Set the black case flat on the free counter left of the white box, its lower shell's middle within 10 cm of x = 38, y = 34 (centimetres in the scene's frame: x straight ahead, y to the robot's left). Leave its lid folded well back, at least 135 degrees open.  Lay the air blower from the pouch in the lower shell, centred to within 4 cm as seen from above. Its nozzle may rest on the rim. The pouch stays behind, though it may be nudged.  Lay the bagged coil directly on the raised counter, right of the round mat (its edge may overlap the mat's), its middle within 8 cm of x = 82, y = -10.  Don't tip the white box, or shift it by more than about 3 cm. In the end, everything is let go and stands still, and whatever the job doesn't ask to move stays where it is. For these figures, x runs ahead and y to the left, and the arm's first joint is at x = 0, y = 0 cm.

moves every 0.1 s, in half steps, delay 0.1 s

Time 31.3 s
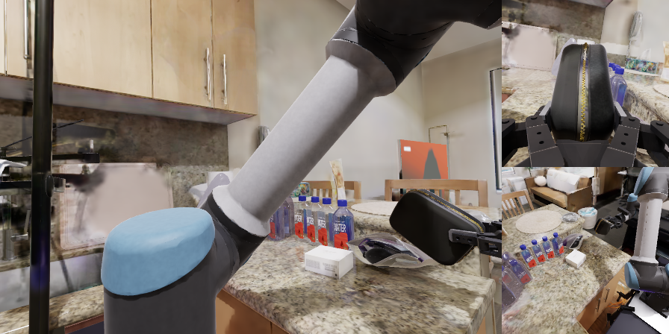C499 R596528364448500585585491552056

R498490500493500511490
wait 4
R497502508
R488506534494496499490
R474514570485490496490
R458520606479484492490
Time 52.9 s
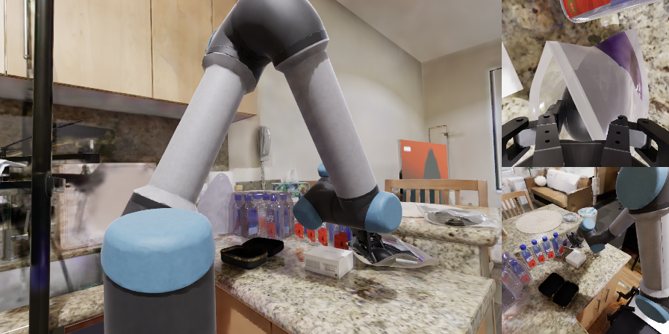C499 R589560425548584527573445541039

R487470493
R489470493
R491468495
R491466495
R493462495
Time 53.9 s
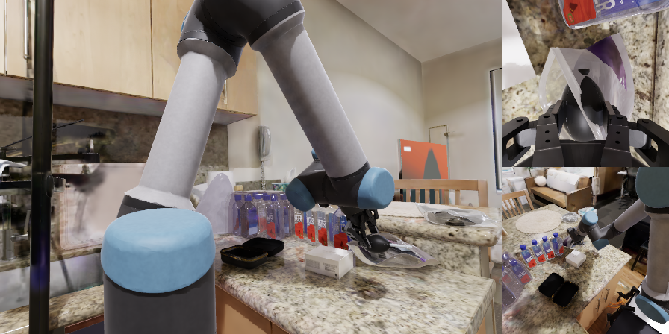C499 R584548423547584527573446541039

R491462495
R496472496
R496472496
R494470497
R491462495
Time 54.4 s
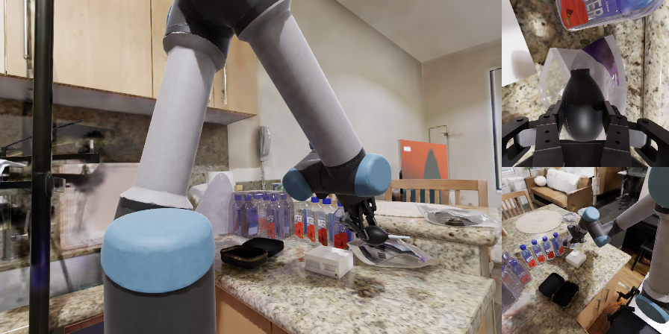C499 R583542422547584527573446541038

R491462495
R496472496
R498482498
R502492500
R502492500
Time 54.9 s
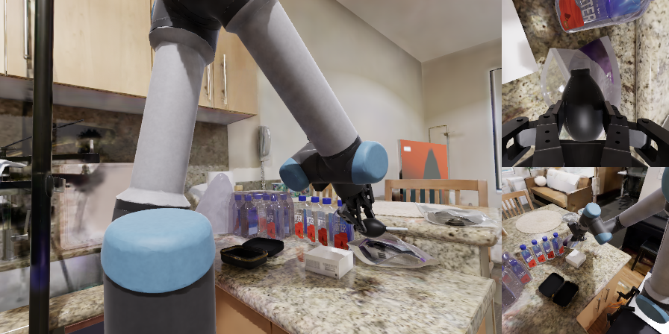C499 R581538421547584527573446541038

R502494500
R502494500
R502496500
R502496500
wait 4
R491500509500498502490
R461506531497494508490
R419512562494488517490
R371518586489482525490
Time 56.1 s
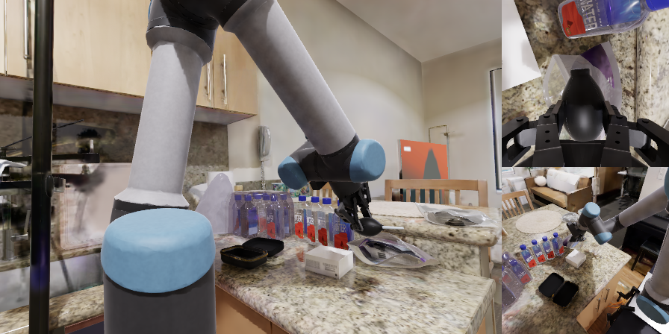C499 R578538424544585527574448543038

R330520596485478530490
R298518594482474532490
R276514581478472533490
R267508559473472531490
R269502535471474528490
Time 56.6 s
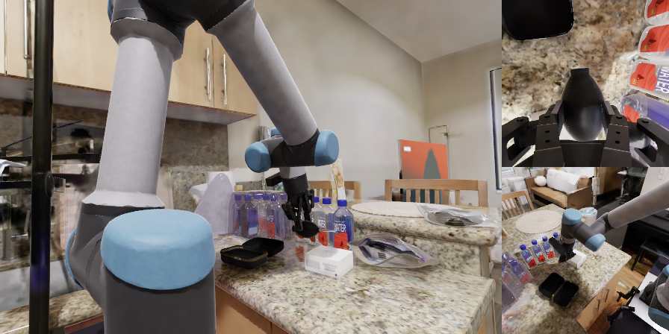C499 R537542443518596520573473563038

R286498513471476524490
R316494497474478519490
R360492488479482512490
R410492490487490508490
R459496495494496503490
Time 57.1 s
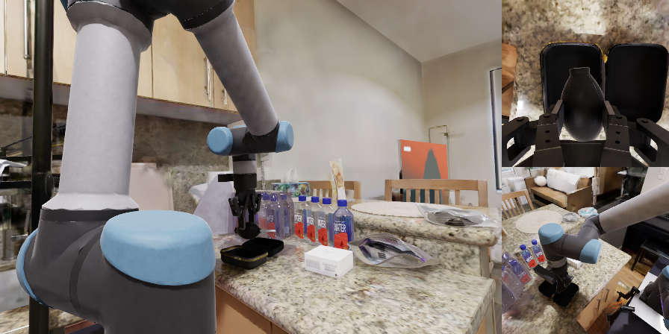C499 R495541445501600502564498577038

R488500499
hold
R496502498
R496502498
R496502498
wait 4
R496536502
R490600503500496500490
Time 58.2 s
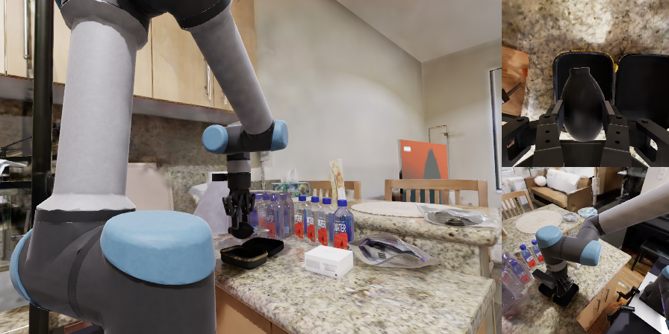C499 R492541444500600500563500578038

R488626499
R492586497
R498528498
hold
hold
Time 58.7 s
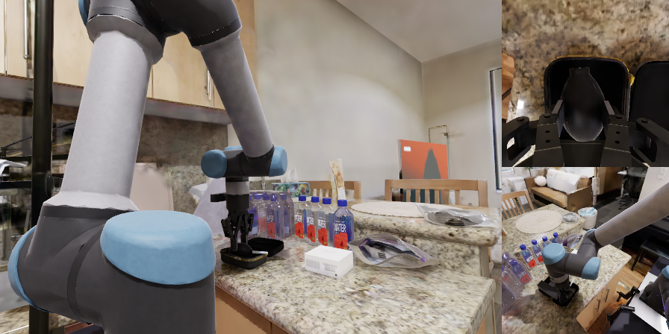C499 R490557444500600500562500579038

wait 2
R500500500500498500519
R500498500500498500519
R500498500500500500519
R500498502500500500513
hold
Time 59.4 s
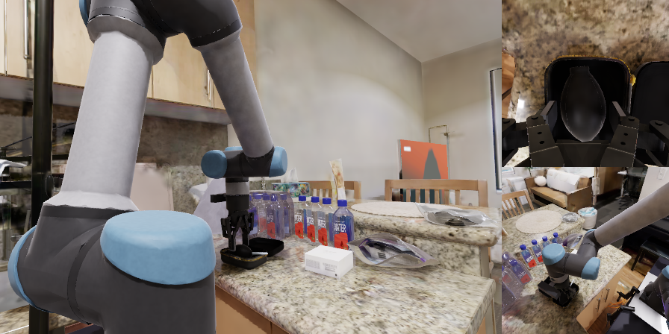C499 R490557444500600500561500579056

R500498502
R500486500
R500474500
R500472500
R500472500
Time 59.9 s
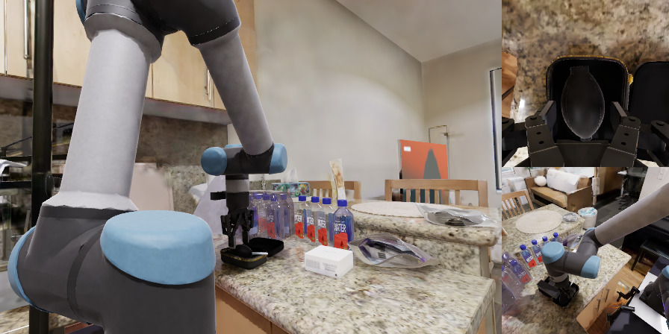C499 R490555444500600500561500579056

R500470500
R500470502
R500482502
R500492502
R500494502
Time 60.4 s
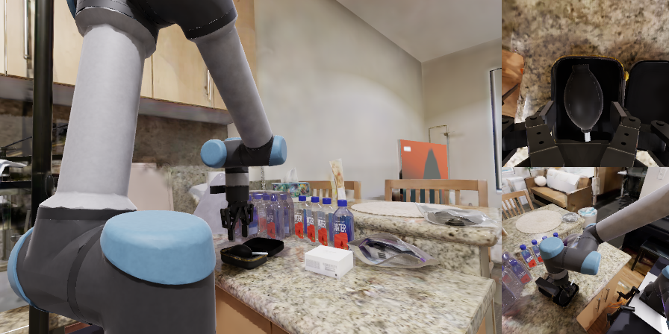C499 R490550444500600500561500579056

R500496502
R500496502
hold
hold
R510470497
R529402487
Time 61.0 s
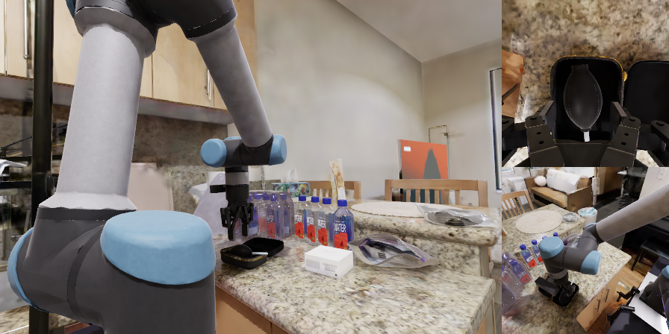C499 R490549444500600500561500579056

R541338473
R537344470
R520414480
R507476493
hold
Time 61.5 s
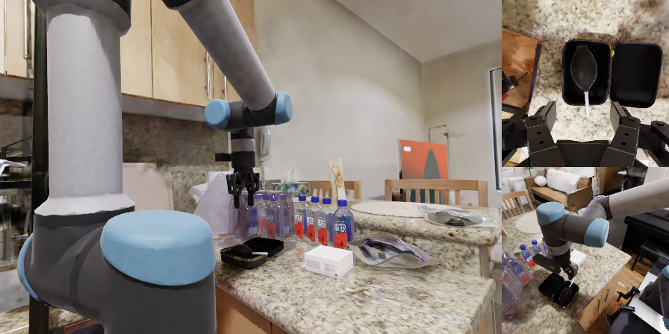C499 R496525440500600500561500579056

hold
hold
hold
hold
hold
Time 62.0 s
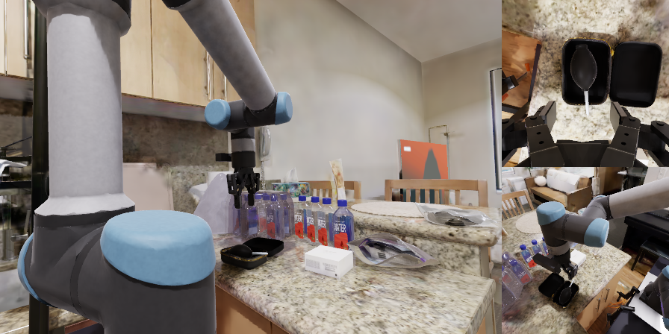C499 R496525440500600500561500579056

hold
hold
hold
hold
hold
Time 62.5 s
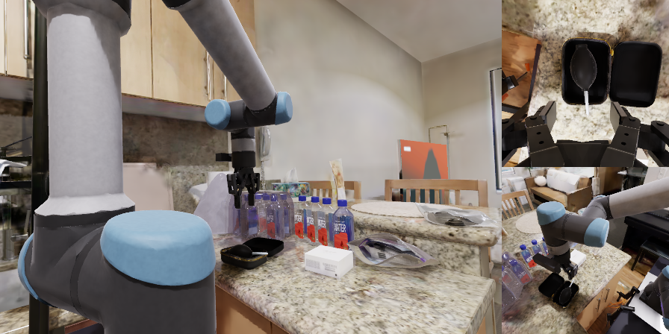C499 R496525440500600500561500579056

hold
hold
hold
hold
hold
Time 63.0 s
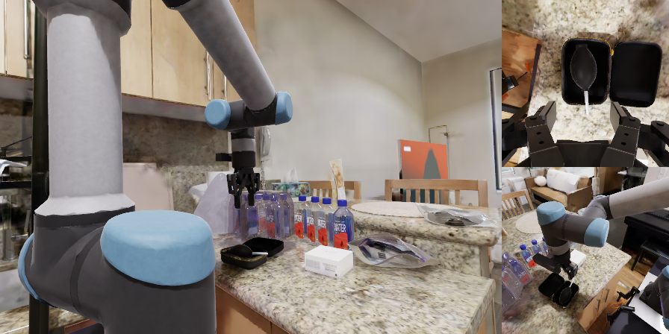C499 R496525440500600500561500579056

done
